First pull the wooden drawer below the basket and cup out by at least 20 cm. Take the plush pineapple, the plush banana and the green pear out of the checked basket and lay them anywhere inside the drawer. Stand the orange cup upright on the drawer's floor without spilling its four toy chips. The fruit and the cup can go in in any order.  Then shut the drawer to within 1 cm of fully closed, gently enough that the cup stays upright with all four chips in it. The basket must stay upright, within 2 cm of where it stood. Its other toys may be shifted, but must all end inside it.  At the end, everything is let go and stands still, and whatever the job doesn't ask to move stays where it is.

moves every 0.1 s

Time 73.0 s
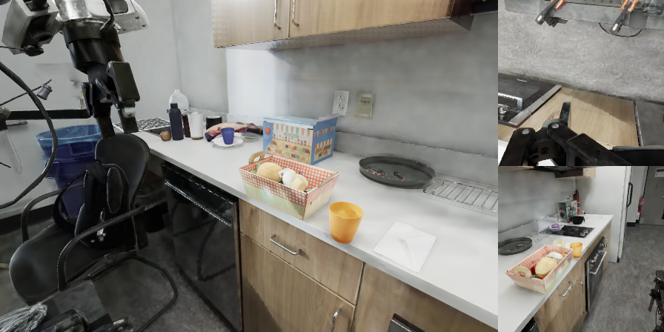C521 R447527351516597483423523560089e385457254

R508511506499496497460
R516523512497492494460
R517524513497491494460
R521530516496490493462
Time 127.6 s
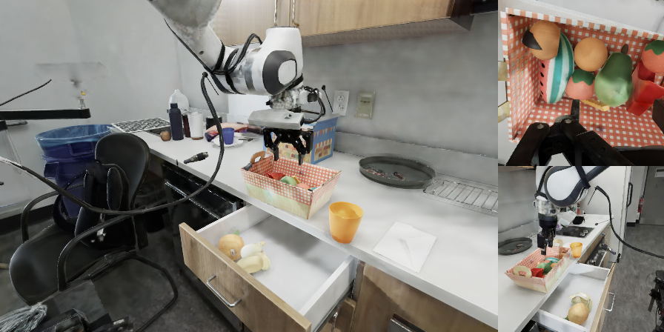C521 R530564419510598517415500552073e453467318

R499501498
hold
hold
hold
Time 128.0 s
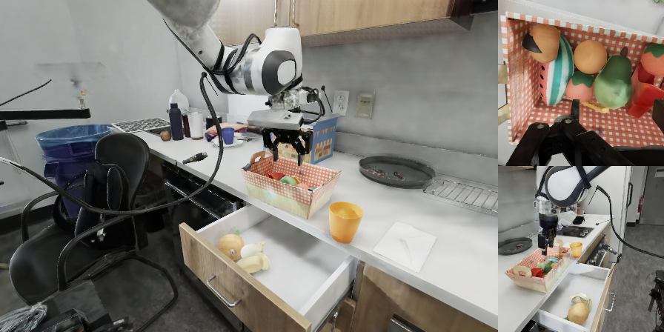C521 R530564419510598517415500552073e453466317

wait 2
R504514504501500499491
R506529507501500499491
R507529508501500499493
R509536512
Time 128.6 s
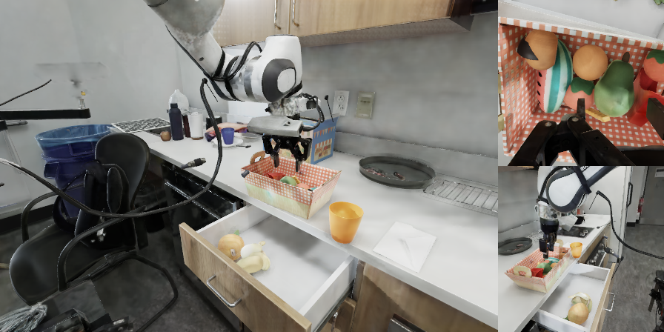C521 R530570419509598517415499552063e454468318

R511537513
R512536514
R512531514
R510526516
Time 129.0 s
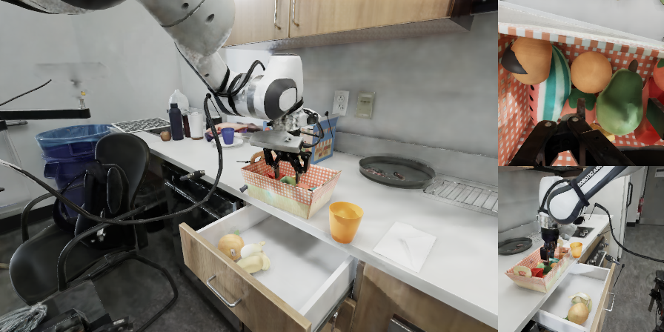C521 R530579420508598517415498553063e457471321

R508520517500500497500
R507516517500500497500
R507514517500500496500
R508513516500500496500
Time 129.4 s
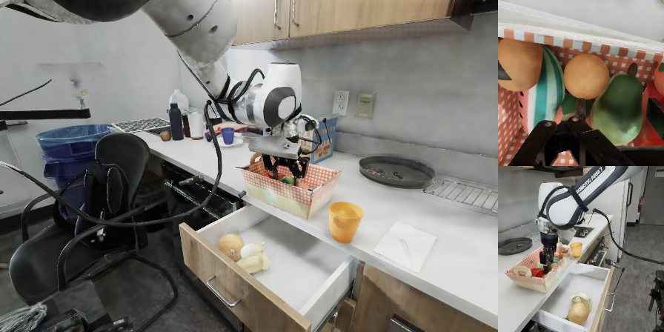C521 R529583421508598518415497552063e458473322

R508514515500501496500
R508514515500501497500
R508513515500501497500
R509510514500501496500
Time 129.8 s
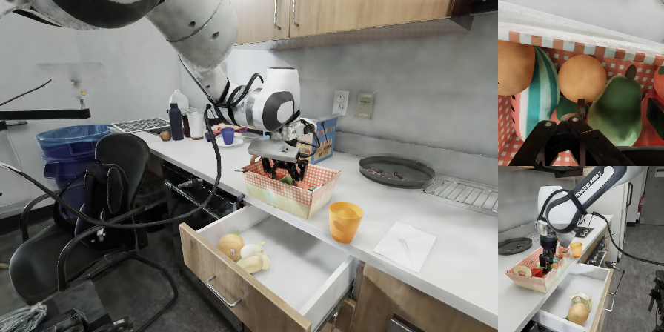C521 R528585422507598518414497551063e458474323

R509508513500501496500
R509507512500501496500
R509506511500502497500
R510506511500502497500
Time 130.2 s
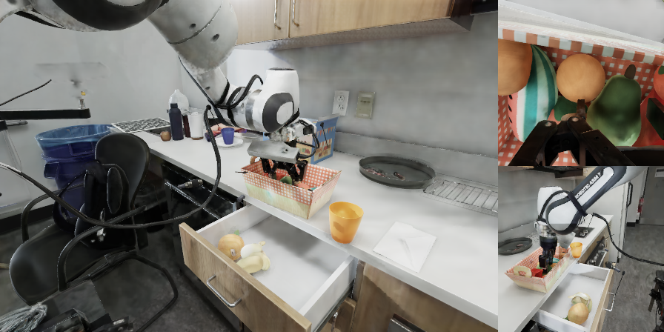C521 R528586423508598518414498551063e458475324

R510506511500502497500
R508505510500501497500
R505504507
R503502504
